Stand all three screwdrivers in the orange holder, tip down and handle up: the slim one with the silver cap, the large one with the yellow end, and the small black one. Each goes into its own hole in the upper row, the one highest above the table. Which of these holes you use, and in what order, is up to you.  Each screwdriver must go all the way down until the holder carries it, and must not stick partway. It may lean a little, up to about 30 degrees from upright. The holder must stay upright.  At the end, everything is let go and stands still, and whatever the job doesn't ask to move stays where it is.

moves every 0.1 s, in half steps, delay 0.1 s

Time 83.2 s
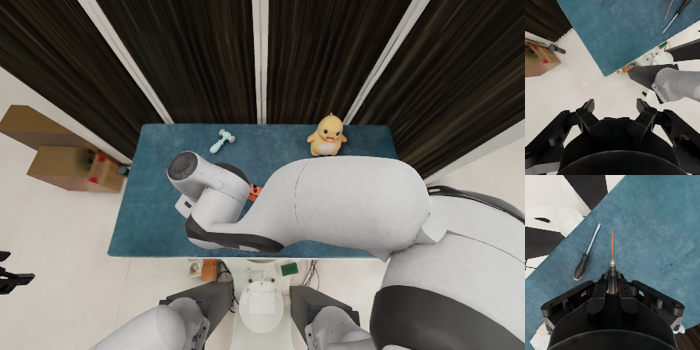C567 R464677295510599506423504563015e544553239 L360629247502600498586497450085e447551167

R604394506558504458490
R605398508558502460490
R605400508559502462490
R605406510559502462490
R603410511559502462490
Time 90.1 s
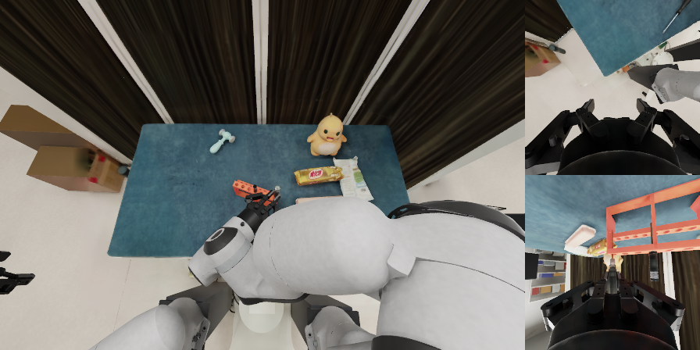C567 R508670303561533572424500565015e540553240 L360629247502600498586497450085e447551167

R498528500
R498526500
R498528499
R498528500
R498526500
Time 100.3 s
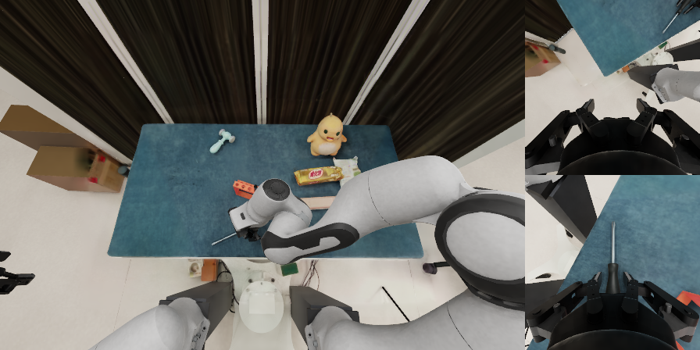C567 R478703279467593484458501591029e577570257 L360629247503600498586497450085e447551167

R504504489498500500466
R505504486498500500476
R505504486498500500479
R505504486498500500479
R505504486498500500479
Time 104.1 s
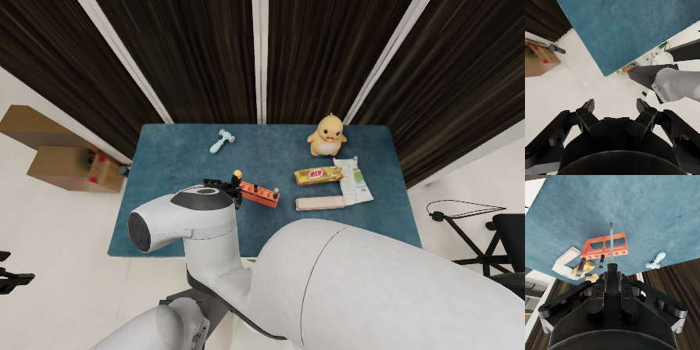C567 R476650307536571560413502549021e544544221 L360629247503600498586497450085e447551167

R477458532542482486490
R481470523537484489490
R483480514527488494490
R482486512532486495490
R483490514537482491490
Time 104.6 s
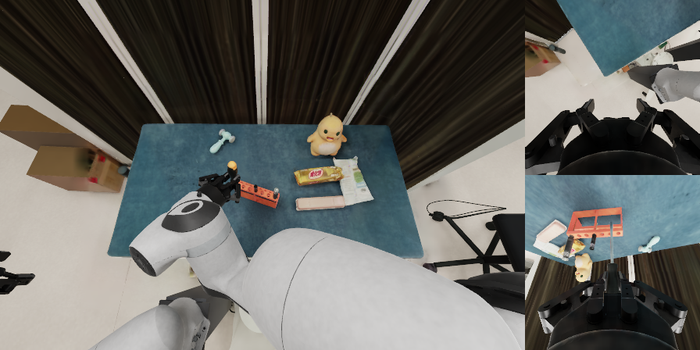C567 R475646311535556575409502541021e542544221 L360629247503600498586497450085e447551167

R482492510530484495490
R482498502518490500490
R481494498509496504490
R482488500507498504490
R480486501507498504490
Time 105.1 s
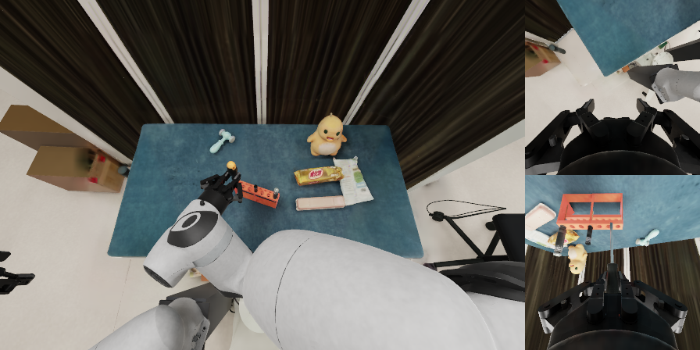C567 R476647312533547582407502536021e542545223 L360629247503600498586497450085e447551167

R480486501507498504490
R484488500505500505490
R488490501
R493492504
R497496505
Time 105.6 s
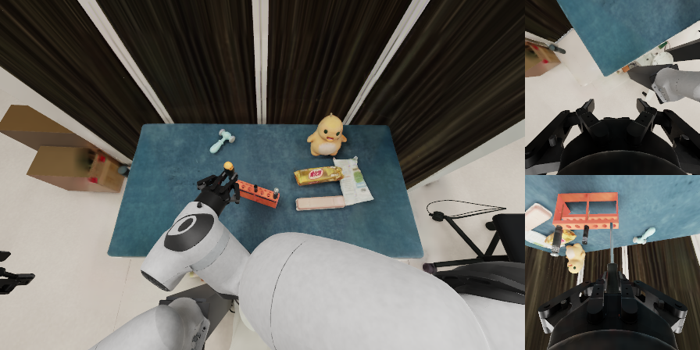C567 R473646312531545584406499535021e541545222 L360629247503600498586497450085e447551167

R500498502
hold
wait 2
R502504508
R504504516
R505506519
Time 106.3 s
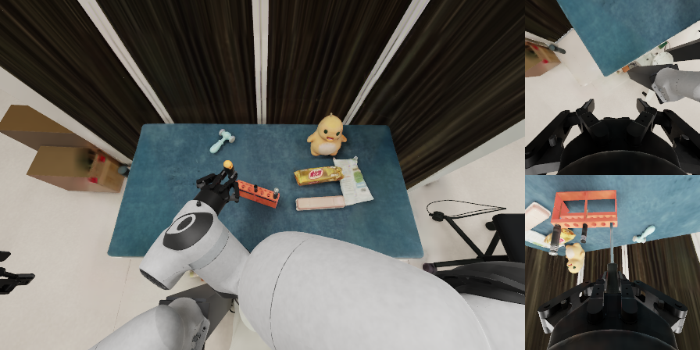C567 R473645313531544584407499536021e541545223 L360629247503600498586497450085e447551167

R501506522
R498508519
R497512515
R498516511
R498518509
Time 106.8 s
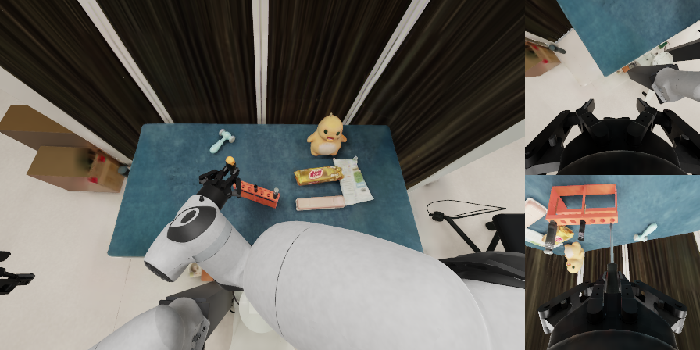C567 R474646316532544584407499536021e542546225 L360629247503600498586497450085e447551167

R497514507
R497510505
R495506503
R495502503
R494502501
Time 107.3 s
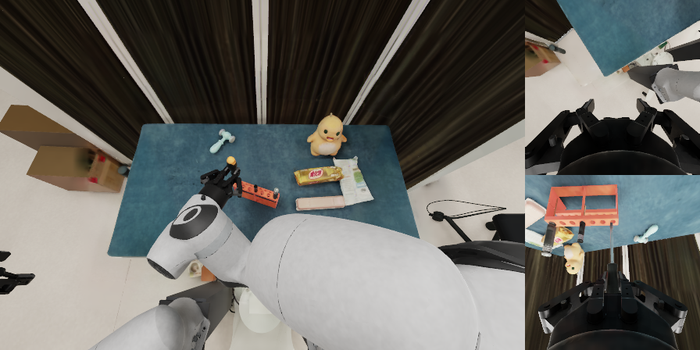C567 R475648317532545584407499536021e542546227 L360629247503600498586497450085e447551167

R497502503
hold
hold
hold
hold
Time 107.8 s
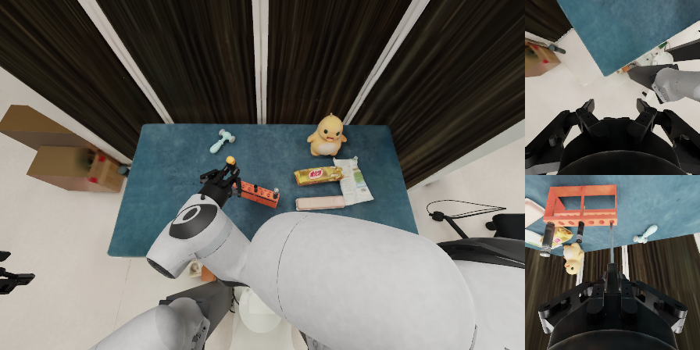C567 R474648317531545584407499536021e542547228 L360629247503600498586497450085e447551167

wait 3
R500502498
R500504498
R500510498
R498516499
R500518498
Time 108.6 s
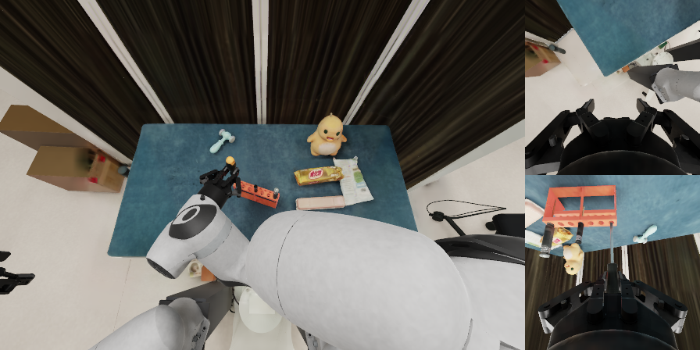C567 R474649317531545584407499536021e542547229 L360629247503600498586497450085e447551167

R500520498
R500522500
R500520500
R500520500
R500520500
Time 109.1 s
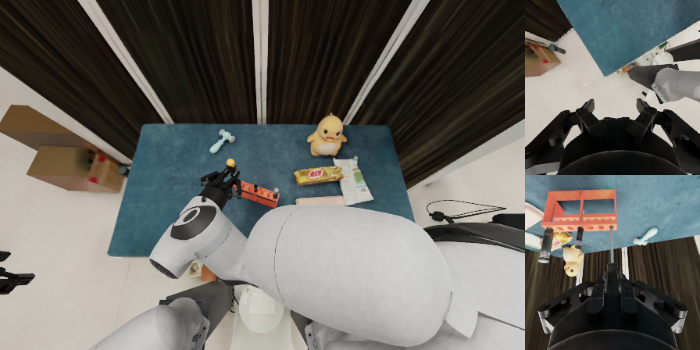C567 R474652317531545584407499536021e542549233 L360629247503600498586497450085e447551167

R500518500
R500518500
R500520500
R500518500
R500520500
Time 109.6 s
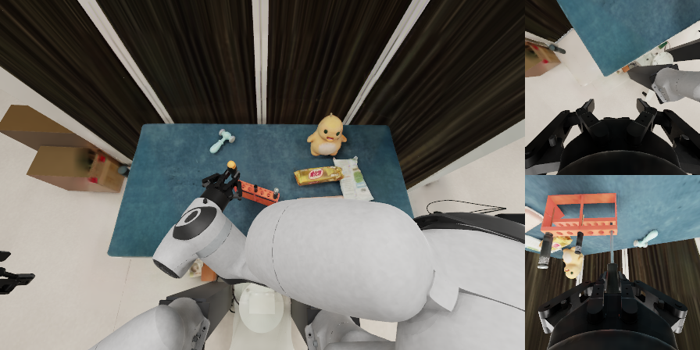C567 R474655317531545584407499535021e542550235 L360629247503600498586497450085e447551167

R500520500
R500518500
R500518500
R498518500
R498516500
